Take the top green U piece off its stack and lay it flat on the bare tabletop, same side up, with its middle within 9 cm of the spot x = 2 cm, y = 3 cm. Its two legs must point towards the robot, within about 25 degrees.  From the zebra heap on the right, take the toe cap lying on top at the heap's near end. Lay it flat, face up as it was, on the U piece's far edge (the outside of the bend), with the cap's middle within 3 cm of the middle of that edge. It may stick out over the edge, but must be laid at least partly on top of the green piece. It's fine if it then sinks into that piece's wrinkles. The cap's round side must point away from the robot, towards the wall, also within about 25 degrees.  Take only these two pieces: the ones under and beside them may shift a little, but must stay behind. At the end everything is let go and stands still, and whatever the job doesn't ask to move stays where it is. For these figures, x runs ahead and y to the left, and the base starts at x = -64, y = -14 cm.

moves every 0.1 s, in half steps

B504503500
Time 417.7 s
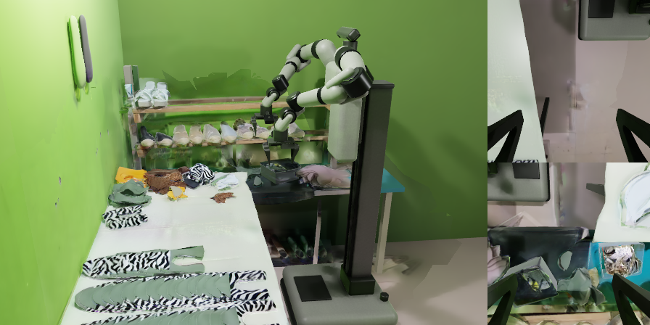C520 R527651749498600500401498488089e575563809 L538654658503600500599497511089e594564609

B509506500
B513508500
B515510500
B516511500
B516512500
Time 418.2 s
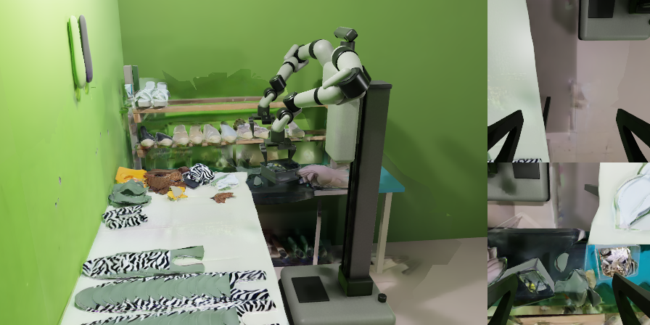C520 R524651747498600500401498488089e572563806 L535654655503600500599497511089e591564607

B516512500
B516512500
B516511500
B516511500
B516511500
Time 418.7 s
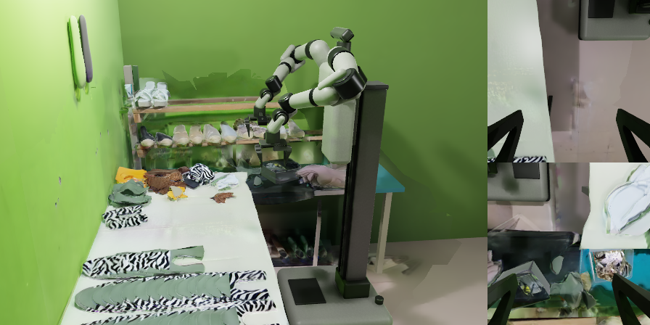C520 R519651743498600500401498488089e567563802 L530654651503600500599497511089e586564603

B515511500
B515512500
B515512500
B516512500
B516511500
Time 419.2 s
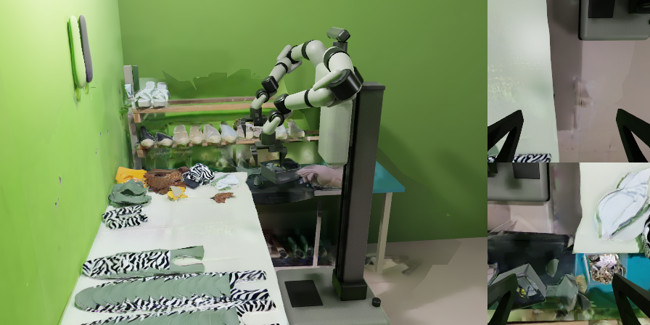C520 R514651739498600500401498488089e563563798 L525654647503600500599497511089e581564599

B516511500
B516511500
B516511500
B516512500
B516512500
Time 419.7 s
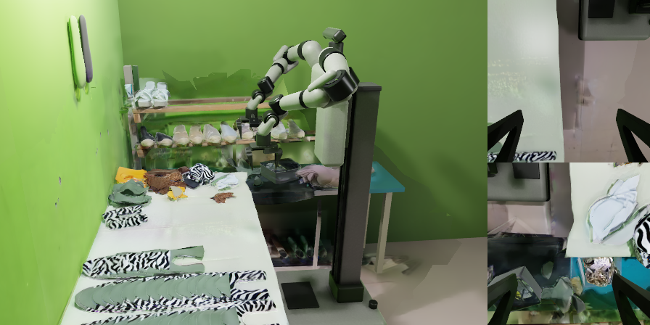C520 R509651735498600500401498488089e558563794 L521654643503600500599497511089e577564595

B516512500
B516511500
B516511500
B516511500
B516511500
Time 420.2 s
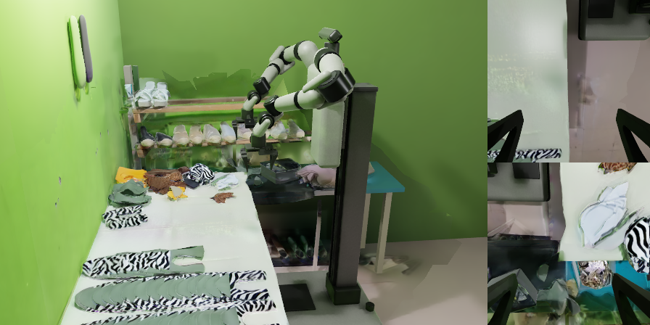C520 R505651731498600500401498488089e553563790 L516654639503600500599497511089e572564591

B516512500
B516512500
B515512500
B515511500
B515511500
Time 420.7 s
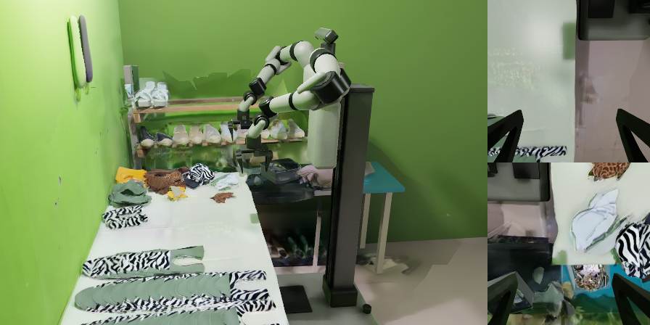C520 R500651727498600500401498488089e548563786 L511654635503600500599497511089e567564587

B516511500
B516511500
B516512500
B516512500
B516512500
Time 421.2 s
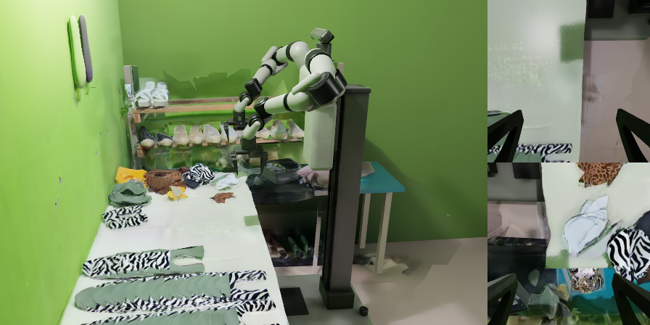C520 R495651723498600500401498488089e544563782 L506654631503600500599497511089e562564583

B516511500
B516511500
B516511500
B516511500
B516512500
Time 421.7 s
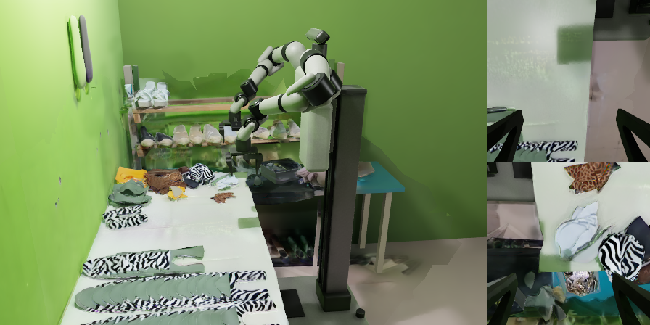C520 R490651719498600500401498488089e539563778 L502654627503600500599497511089e558564579

B516512500
B516512500
B515511500
B515511500
B515511500
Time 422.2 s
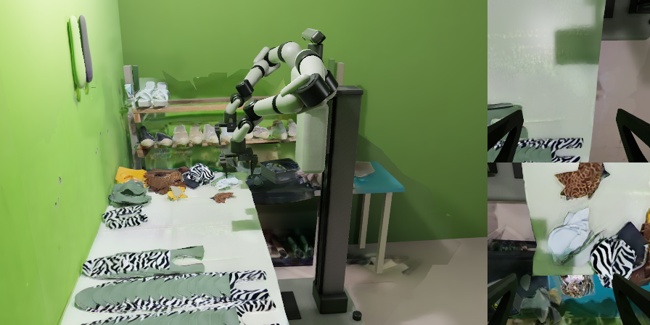C520 R486651715498600500401498488089e534563774 L497654623503600500599497511089e553564575

B516511500
B516512500
B516512500
B516512500
B516511500
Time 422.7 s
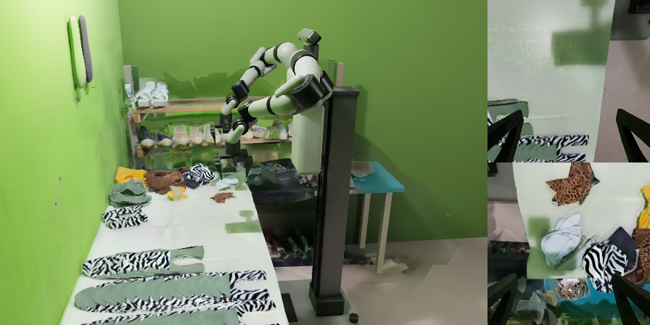C520 R481651711498600500401498488089e529563770 L492654619503600500599497511089e548564571

B516511500
B516511500
B516511500
B516512500
B516512500
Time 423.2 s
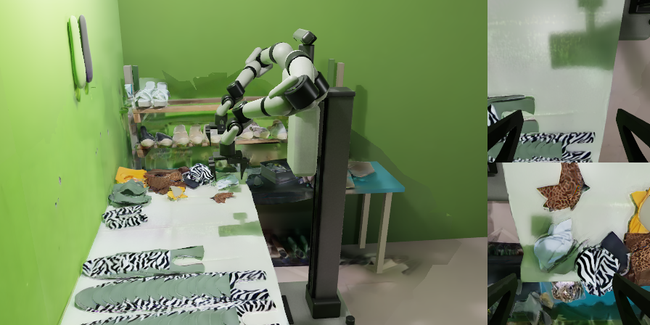C520 R476651707498600500401498488089e524563766 L487654615503600500599497511089e543564567

B516512500
B516511500
B516509500
B517508500
B517506500
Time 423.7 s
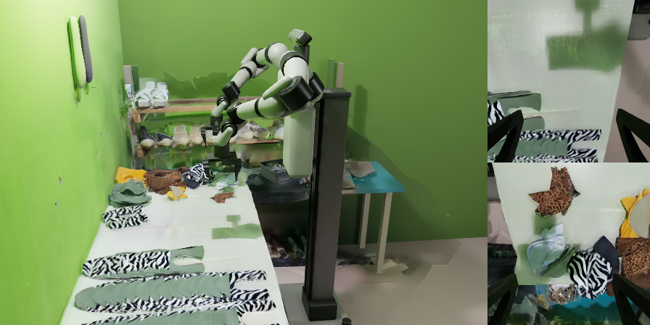C520 R471651703498600500401498488089e520563763 L482654612503600500599497511089e538564563

B518506500
B518505500
B518505500
B518505500
B518505500
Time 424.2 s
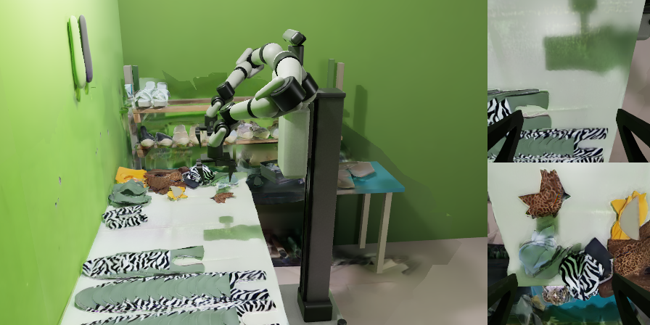C520 R466651701498600500401498488089e514563761 L477654610503600500599497511089e533564562

B518505500
B518505500
B518505500
B519505500
B519505500
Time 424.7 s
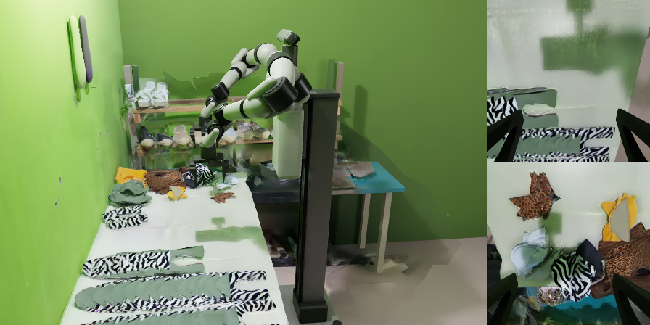C520 R460651699498600500401498488089e508563759 L471654608503600500599497511089e527564560

B519505500
B518505500
B518505500
B518505500
B518505501
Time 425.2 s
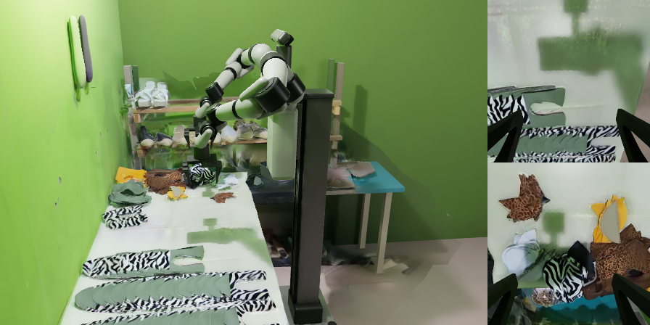C520 R454651698498600500401498488089e502563757 L465654606503600500599497511089e521564558

B518505500
B518505500
B518505500
B518505500
B518505500
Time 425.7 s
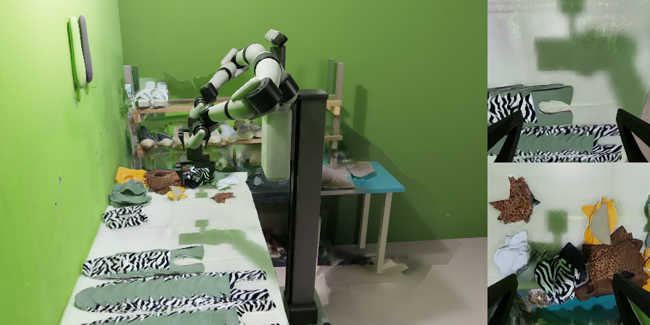C520 R448651696498600500401498488089e497563755 L459654604503600500599497511089e515564556

B518505500
B518505500
B518505500
B518505500
B518505500
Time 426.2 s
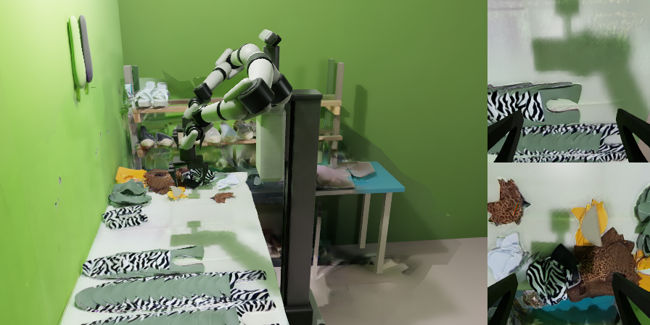C520 R443651694498600500401498488089e491563754 L454654603503600500599497511089e510564554

B514504500
B509503500
hold
hold
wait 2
R478516500502484500500
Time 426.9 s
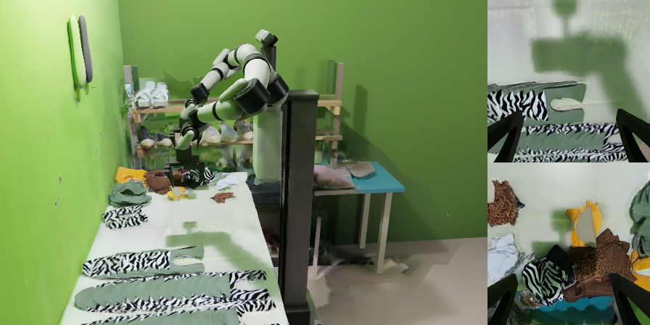C520 R439652693498600500401498486089e488564753 L451654602503600500599497511089e507564553

R456532498506468501500
R450542501508464501495
R458542496506462499495
R458544498508462499494
R456544500508462499500
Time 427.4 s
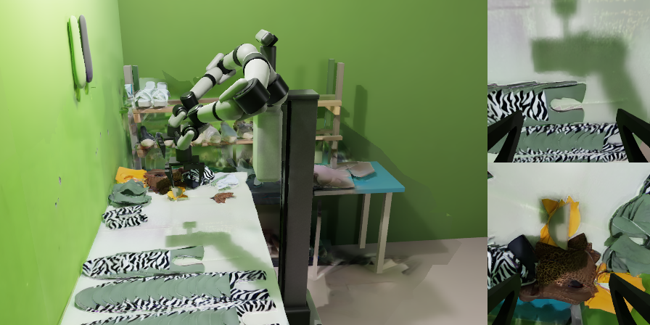C520 R425660693494600504411497455082e481569749 L451654602503600500599497511089e507564553

R454544496506462499495
R452544495506464499500
R444536495508464501495e464524473
R438532494506462503500e465524471
R440532492506462503500
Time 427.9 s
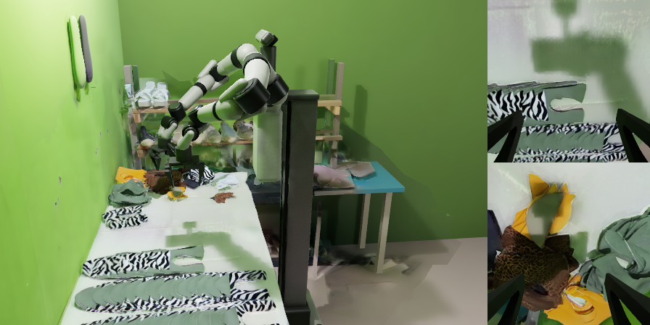C520 R414672693494599509431503427075e473576743 L451654602503600500599497511089e507564553

R436530494506464505500
R437532490504462504494
R443538489504462502494
R445532489504466502494
R453526486502472502500
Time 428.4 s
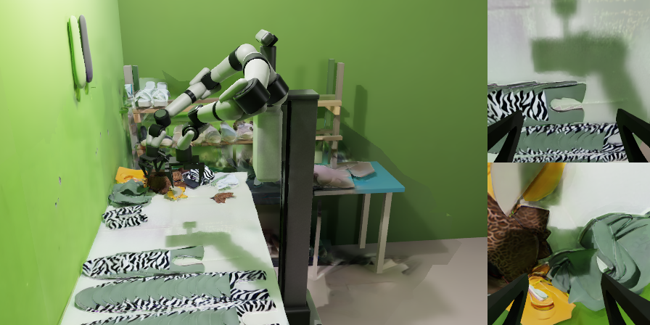C520 R400681693489599512458507409067e466583734 L451654602503600500599497511089e507564553

R461520486500478504500
R475510490498488502500
R480508494500490502500
R476508496500490502500
R476510494500490502500
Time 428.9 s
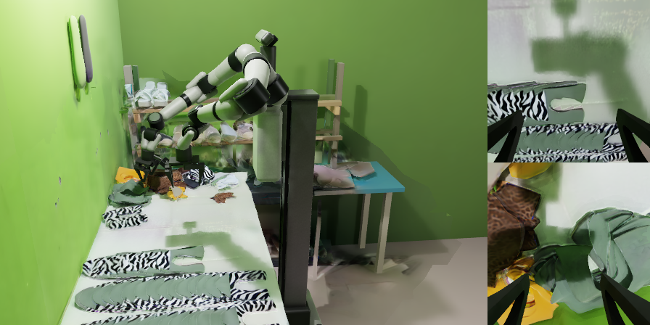C520 R395684692487598512470508405066e462586729 L451654602503600500599497511089e507564553

R481508492500492502500
R485506493498492502500
R484504495498494502500
R484502497500496502500
R484504495498494502500
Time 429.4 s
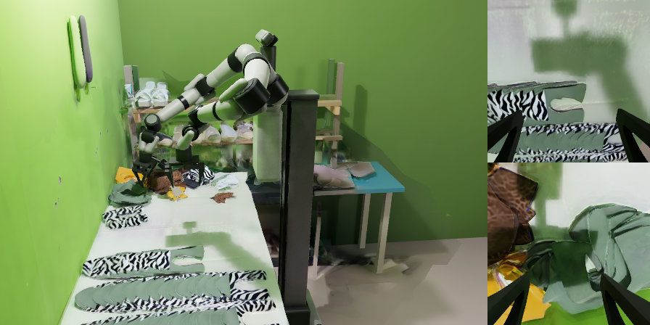C520 R392686692485598512476509403066e461588725 L451654602503600500599497511089e507564553

R485504493498494502500
R490502497
R494500495
R494498495
R494498497
R494498497
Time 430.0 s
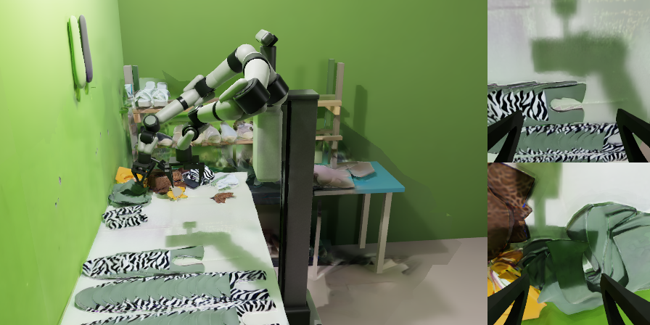C520 R391687692485598512478509403066e460589724 L451654602503600500599497511089e507564553

R494498497
R496498498
hold
hold
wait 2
R504522502
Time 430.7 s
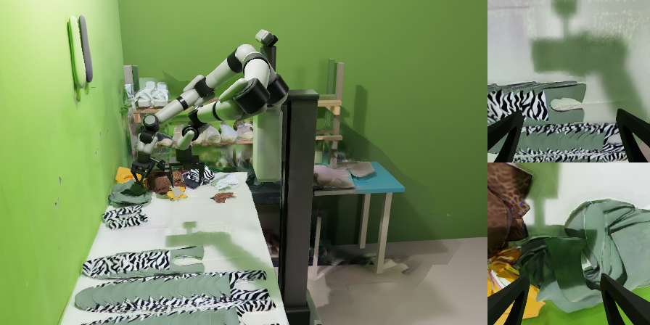C520 R390687691484598511478508403066e460589724 L451654602503600500599497511089e507564553

R508540505
R512536503
R508528501
R502524500
R500522502
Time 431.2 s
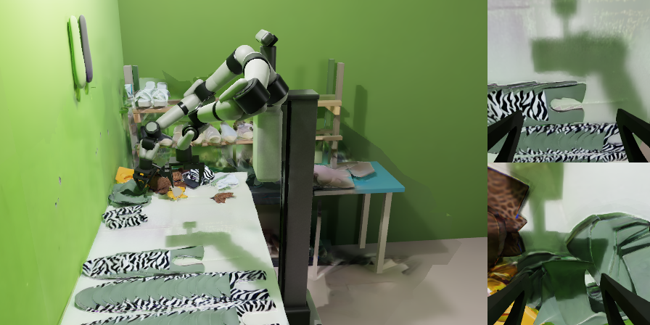C520 R392695692484598511479508403066e460593722 L451654602503600500599497511089e507564553

R506524501500502498500
R502514500
R498508498
R498510498
R500512500
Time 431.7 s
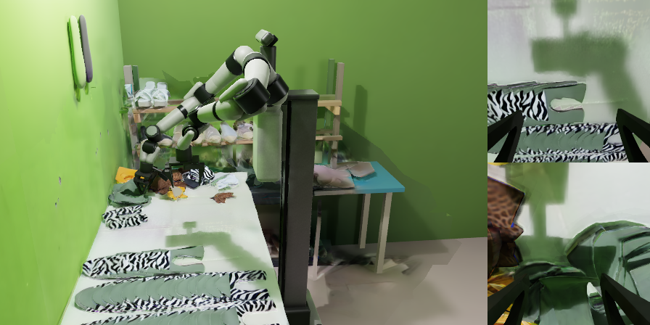C520 R392698693485598512477508403066e460595720 L451654602503600500599497511089e507564553

R500512498
R500506496
R500506498
R500508498
R500506498500500500495
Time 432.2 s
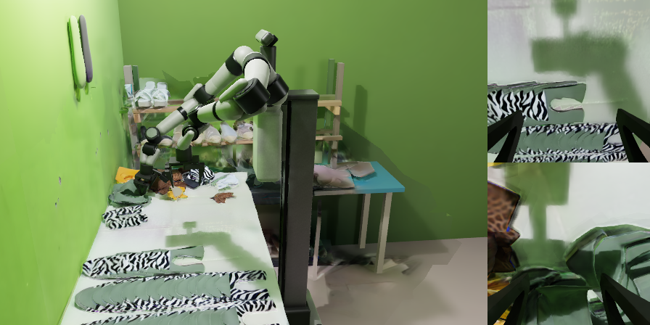C520 R392700692485598512477508403065e460597719 L451654602503600500599497511089e507564553

R500504498500500500495
R500502500500500500490
R502500502500500500490
R502500504500500500490
R502500502500500500490
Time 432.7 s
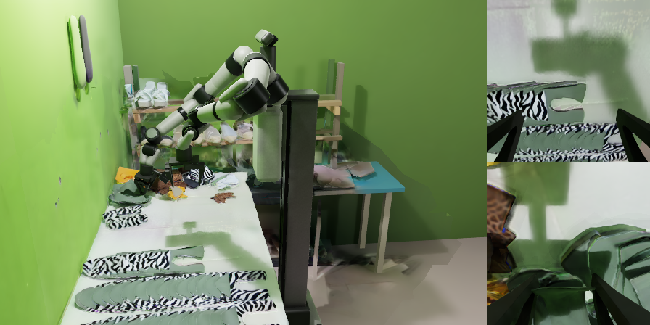C520 R392700692485598511478508403048e460597718 L451654602503600500599497511089e507564553

R502500502500500500490
R502500500500500500490
R502502502500500500495
R502502502500500500490
R502502500500500500495
